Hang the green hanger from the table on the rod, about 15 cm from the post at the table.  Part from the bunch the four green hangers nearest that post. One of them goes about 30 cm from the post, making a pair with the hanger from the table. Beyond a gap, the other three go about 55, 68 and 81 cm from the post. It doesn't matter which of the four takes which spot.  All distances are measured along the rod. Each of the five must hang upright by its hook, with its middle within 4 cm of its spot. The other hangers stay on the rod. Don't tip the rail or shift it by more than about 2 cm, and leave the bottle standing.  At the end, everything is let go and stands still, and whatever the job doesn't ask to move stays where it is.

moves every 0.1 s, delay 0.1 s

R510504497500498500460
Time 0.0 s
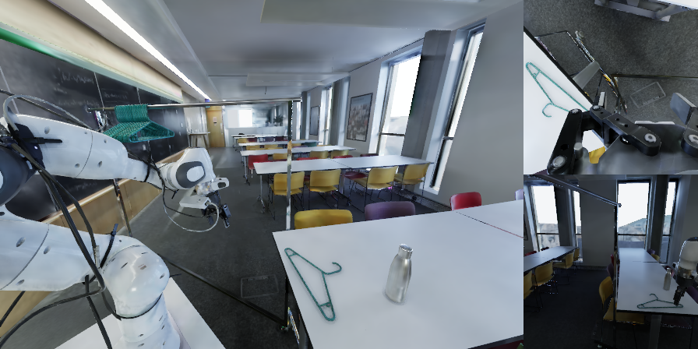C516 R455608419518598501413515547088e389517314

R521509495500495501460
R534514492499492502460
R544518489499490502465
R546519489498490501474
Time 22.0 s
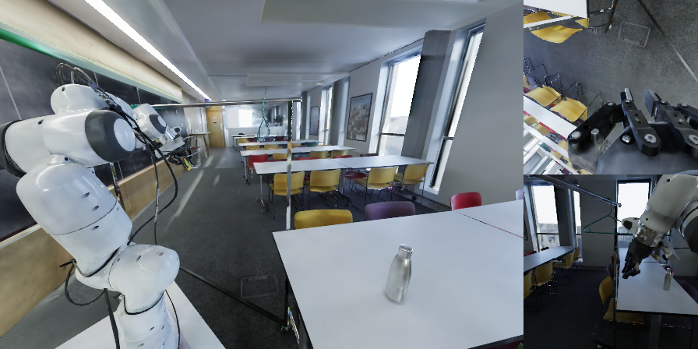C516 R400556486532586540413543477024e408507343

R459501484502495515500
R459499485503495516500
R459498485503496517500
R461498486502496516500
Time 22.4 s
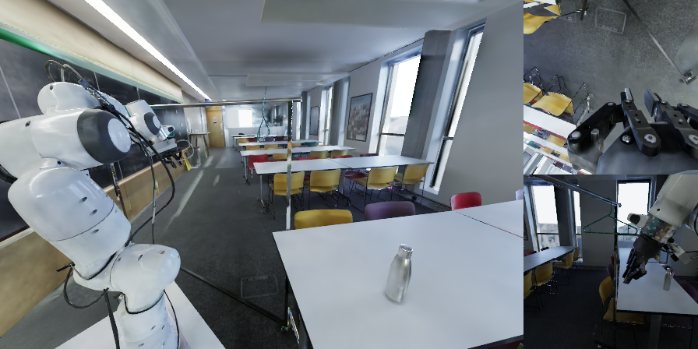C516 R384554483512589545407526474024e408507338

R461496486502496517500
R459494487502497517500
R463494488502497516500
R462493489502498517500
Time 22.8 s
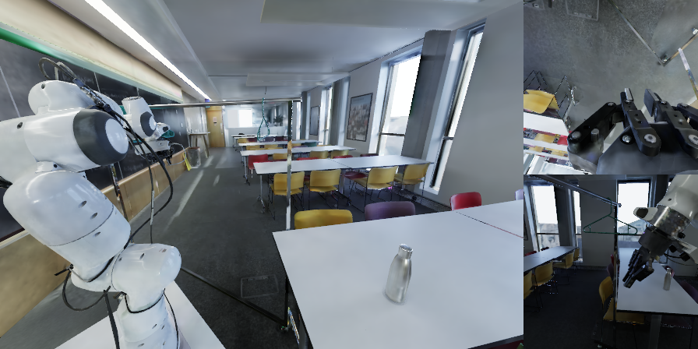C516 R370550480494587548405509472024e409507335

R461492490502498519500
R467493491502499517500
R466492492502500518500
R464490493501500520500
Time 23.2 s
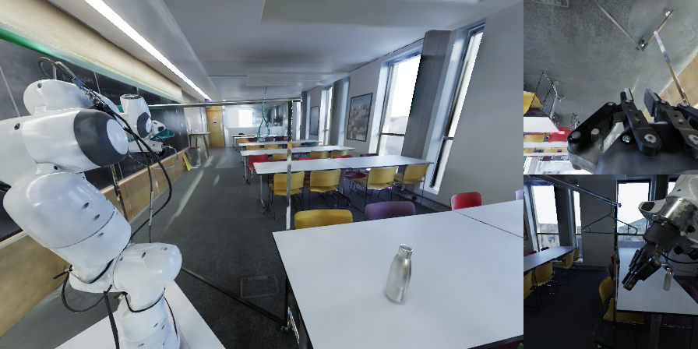C516 R358545479477583551405492470024e410508334

R471493493500500516500
R470491495500501518500
R468488498500502521500
R465486501500503525500
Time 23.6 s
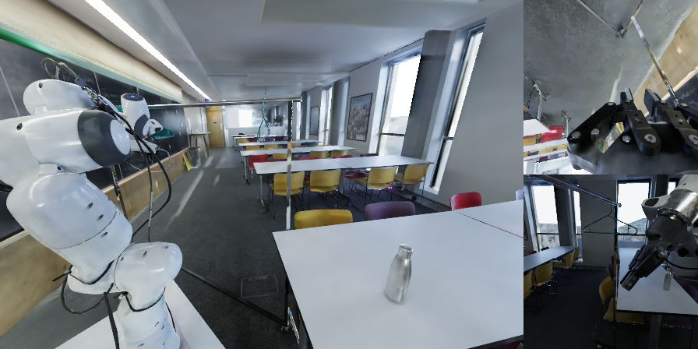C516 R348540479461575553408473470024e412508333

R464486503499503526500
R466488507498503526500
R467489512497503526500
R470491517496503526500
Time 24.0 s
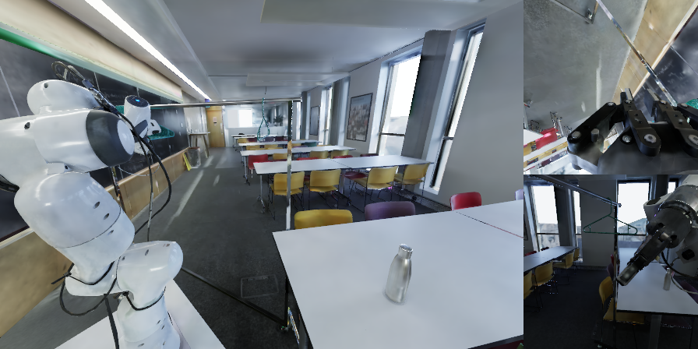C516 R337532480443561555419448474024e413507335

R472492521496502525500
R473493526496502525500
R473491530495502525500
R474491535495502526500
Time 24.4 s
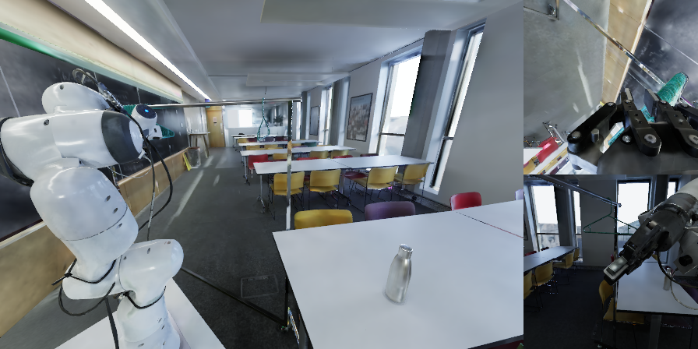C516 R331529485431546556435426481024e414507340

R475492539495502526500
R477493542495502525500
R478494544495503525500
R479494545496505524500
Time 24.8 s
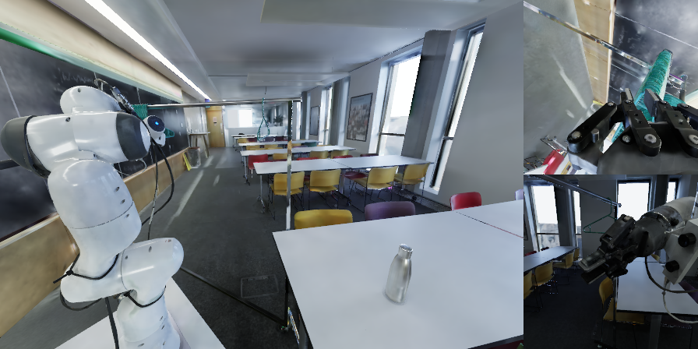C516 R326526494423529557458410488024e412507349

R480494546497507524500
R482495545498509524500
R483496543498509522500
R486498534499507516500
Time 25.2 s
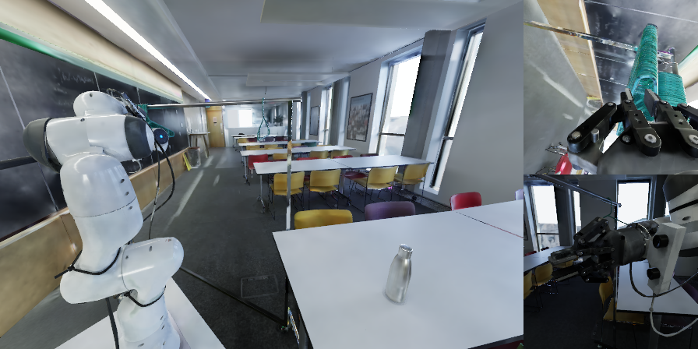C516 R323524505424511564482402495024e409508358

R488498531499506513500
R489497528500506512500
R490496525500506511500
R490498523500505509500
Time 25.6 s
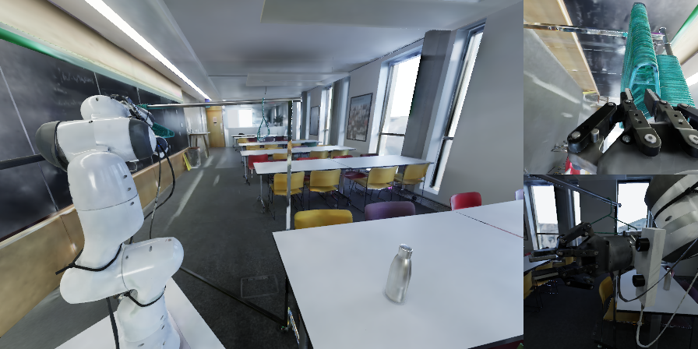C516 R322523512427501569497400498024e406509364

R491499519500503506500
R491500517500503505500
R491500516500503505500
R492500516500503506500
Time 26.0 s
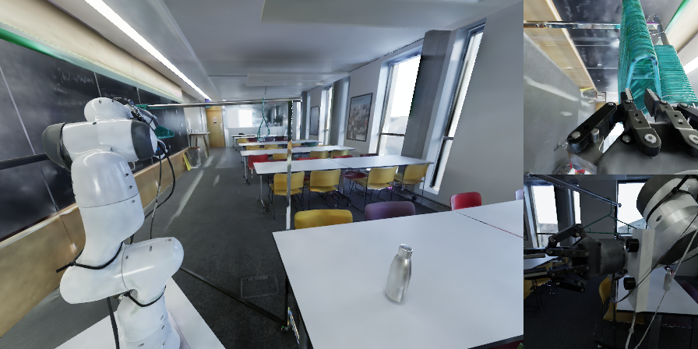C516 R321523515430497572504400499024e404510367

R491500516500503506500
R492500514501502504500
R492501512
R493501509
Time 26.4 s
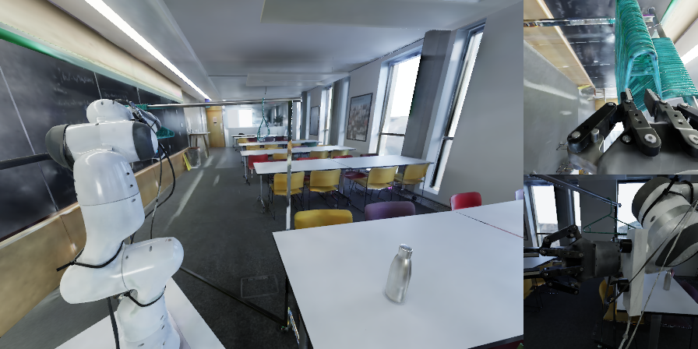C516 R321522518433494574509400500024e403511369

R494500507
R494500506
R494500506
R494501505
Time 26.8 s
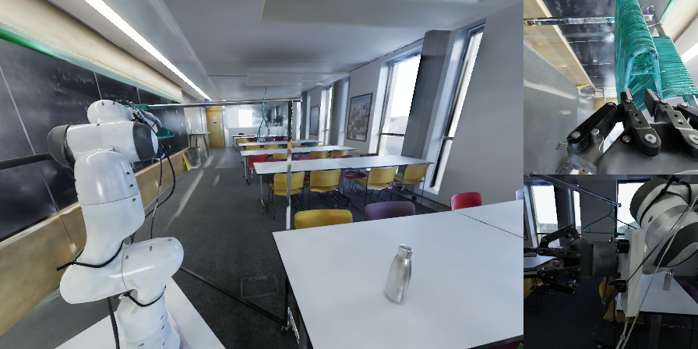C516 R320522519433493574509400499024e403511370

R495502504
R497501502
hold
hold
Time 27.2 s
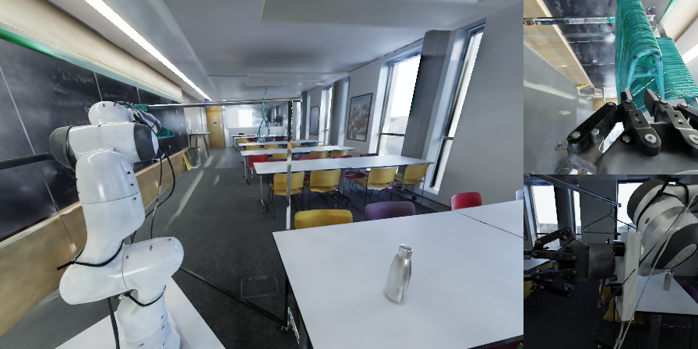C516 R319523520433493573509400499024e402512372

R501498499
hold
hold
hold
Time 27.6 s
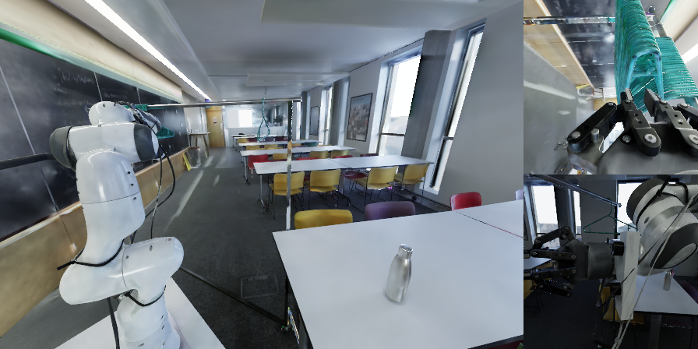C516 R319523520433493573509400498024e402512372

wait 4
R493499501
R485499504
R478499506
R474500509
R475502511
R478503512
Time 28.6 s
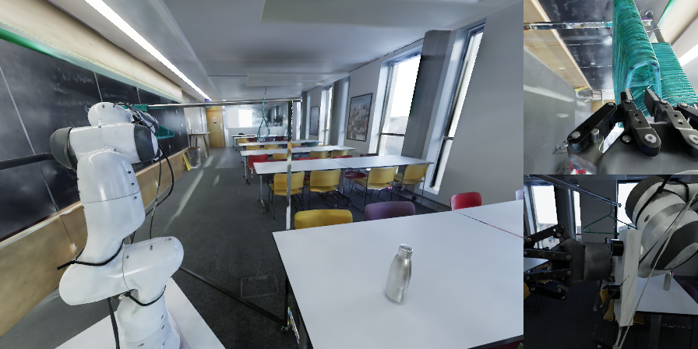C516 R313521520431491572510401498024e400513374

R481503511
R482502511
R488502509
R492502508
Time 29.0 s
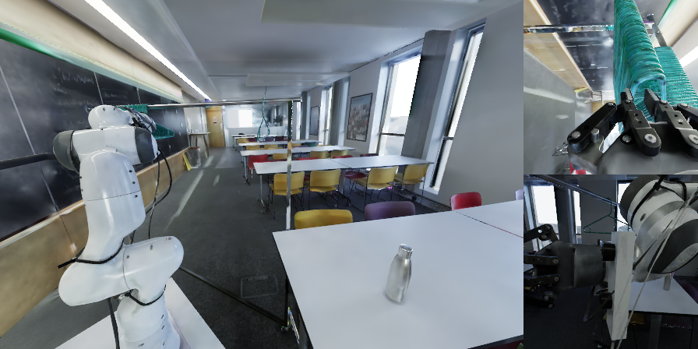C516 R308522521431491572510401498024e398514376

R497503507
R499503506
R499503505
R499502504
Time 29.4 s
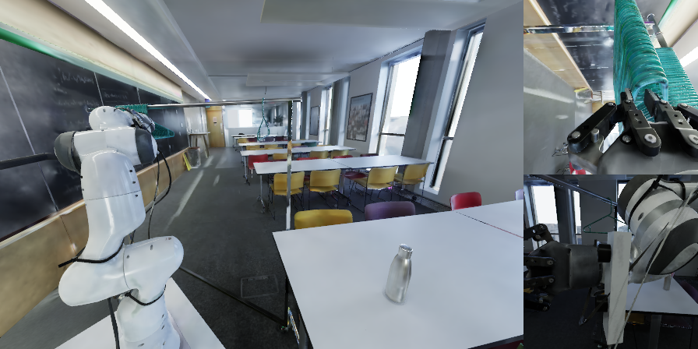C516 R307522522432492573510401498024e397515378

R499502503499501499476
R499501503499500500476
R500501502499500500479
R501501502500500500489
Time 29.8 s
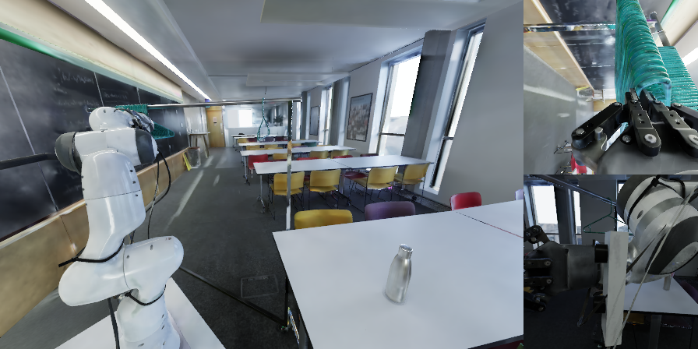C516 R306522522432493573509400498010e396516378

R501501501500500500492
R502501500500500500492
R502501500500500500492
hold
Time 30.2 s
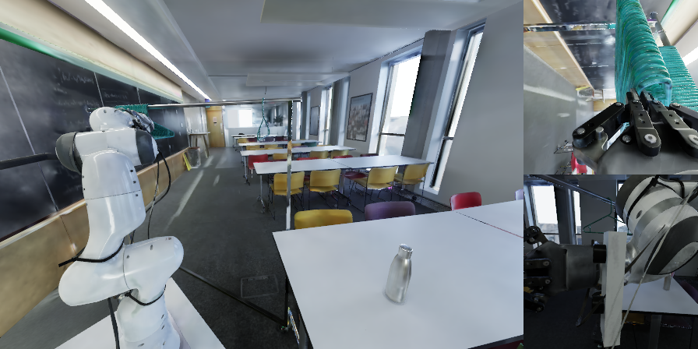C516 R306522523432493573509400498008e396516379

hold
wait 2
R503494497
R506488495
R509482493
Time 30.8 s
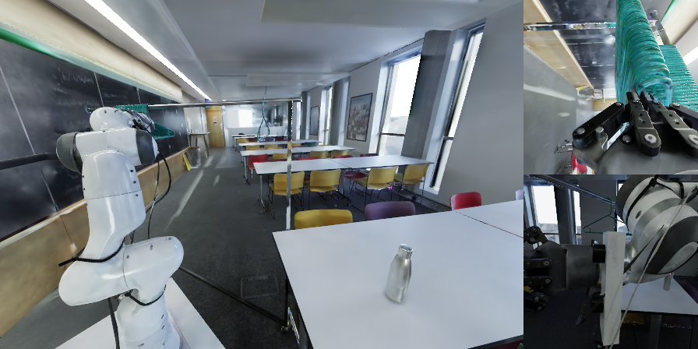C516 R307522523433493574509400498008e397516379

R511477491
R508479490
R505483490
R502489491
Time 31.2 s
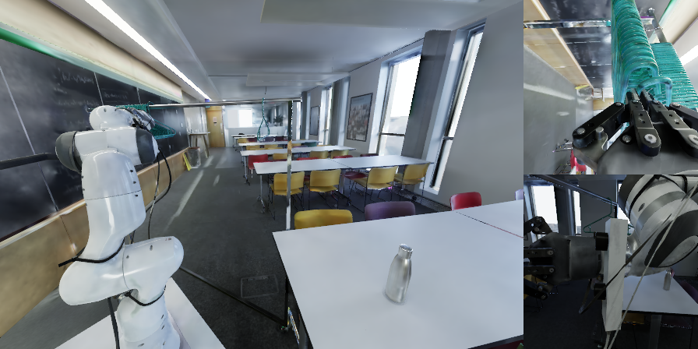C516 R310518523433492574509400498008e397515378

R501493493
R501495494
R501495494
R501495494
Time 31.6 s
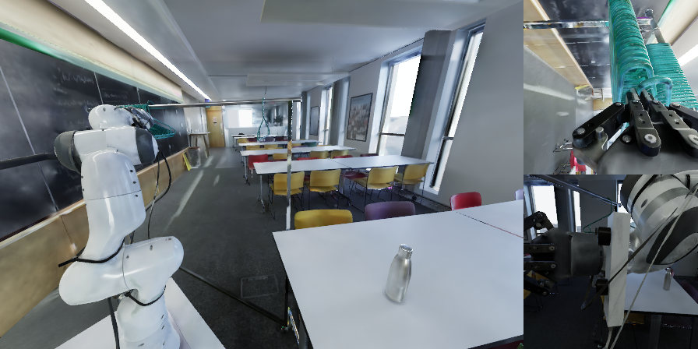C516 R310517522433492574509400498008e398515377

R501497495
R501499496
R501501497
R500503498
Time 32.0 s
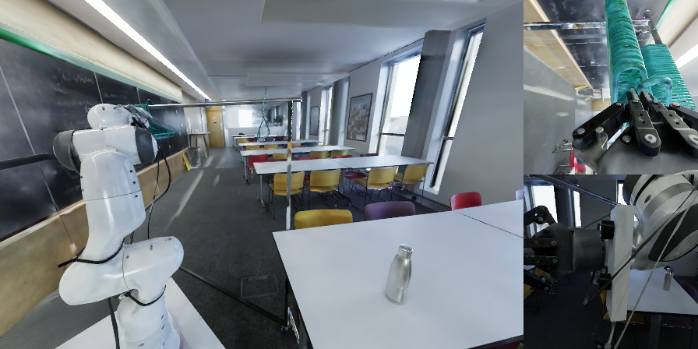C516 R310515521432492573509400498008e398514376

R500503499
hold
hold
hold
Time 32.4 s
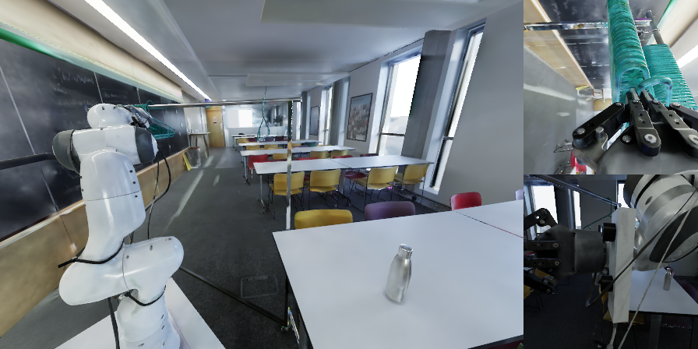C516 R310517521432493573509400499008e399514376

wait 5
R511496496
R522492491
R536492488
R546492486
R548495486
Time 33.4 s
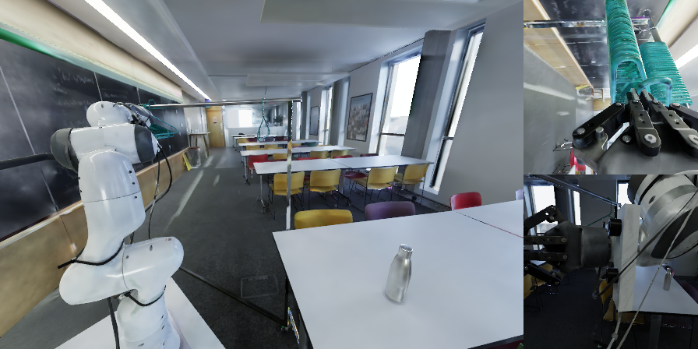C516 R317514520433493574509400498008e401512372

R549498485
R548501485
R547503485
R547503485
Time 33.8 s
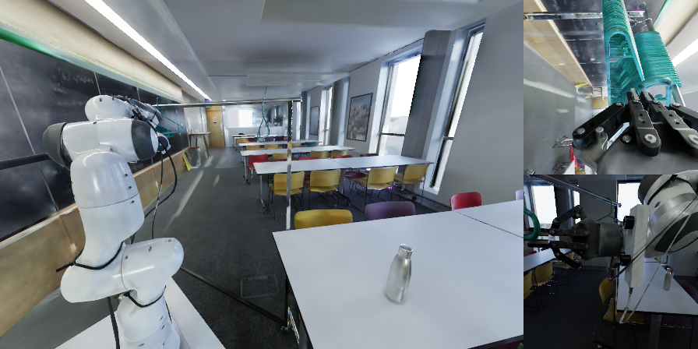C516 R332513517433493574509400498008e407509365

R548502486
R547501486
R547500486
R547499486
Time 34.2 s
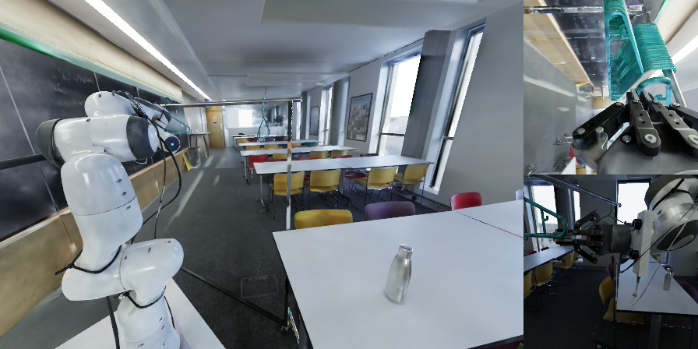C516 R346514515433493574509400498008e411507358

R546499487
R547499487
R548499488
R547498488
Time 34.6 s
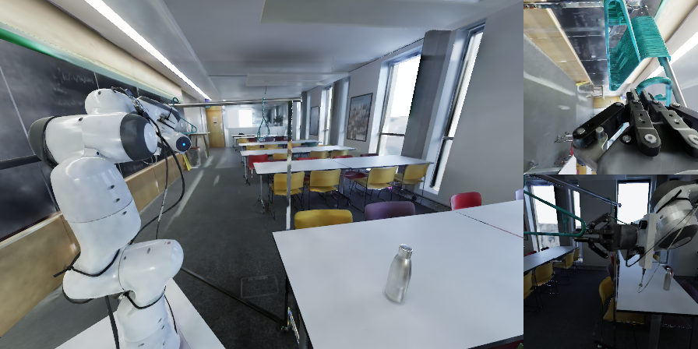C516 R360514512433493574509400499008e415507352

R547498488
R547497489
R546497489
R547497490
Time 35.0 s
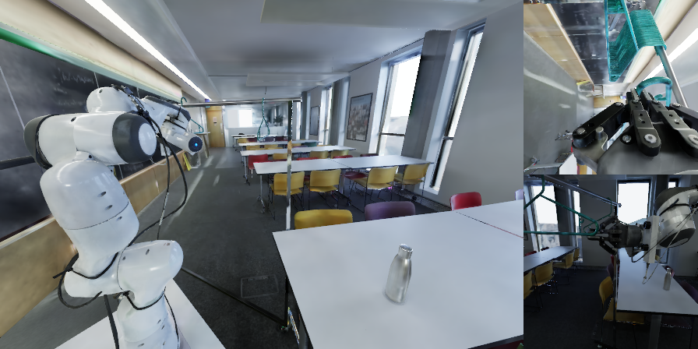C516 R375515509432493573509400499009e418507347

R548496490
R547496490
R547496490
R547495491
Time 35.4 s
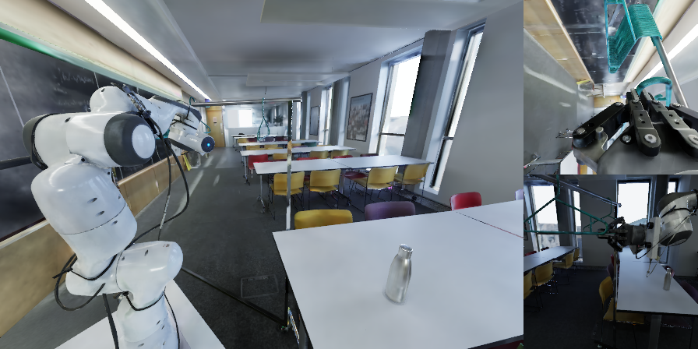C516 R389515507432493573509400499009e420507344

R546495491
R547495492
R548495492
R548495493
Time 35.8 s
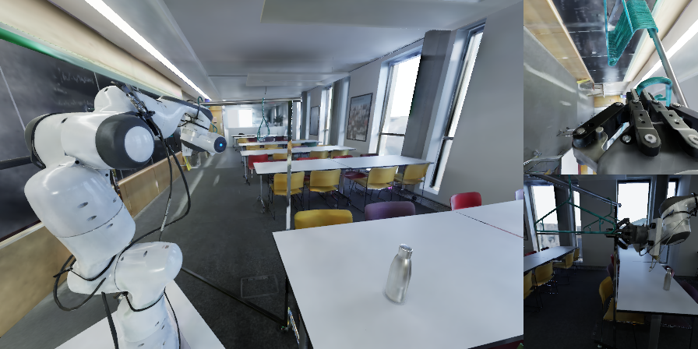C516 R403515504432493573509400499009e421507342

R549495493
R549495493
R548495494
R548495495
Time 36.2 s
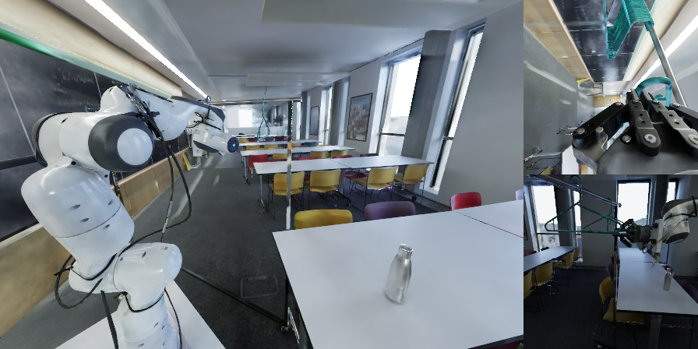C516 R417515501432493573510400499009e423507341

R549495497
R549495500
R551495502
R552494504
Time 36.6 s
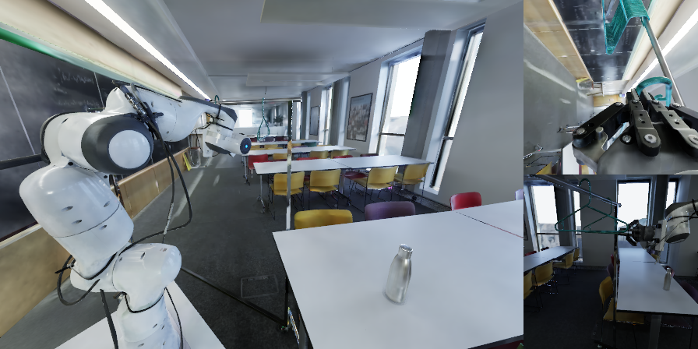C516 R430516496432492573511401499009e424507342

R552494506
R553495506
R554495507
R552496507
